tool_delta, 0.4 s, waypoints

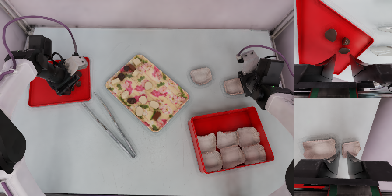R 419 716 302, 26 76 59, 88 -43 17, 24. L -330 722 299, 21 96 17, 61 0 -79, 47. Camera 750, 0 94 33, 100 0 0

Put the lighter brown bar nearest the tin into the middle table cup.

R539474435510501491523 L501500498500500500499
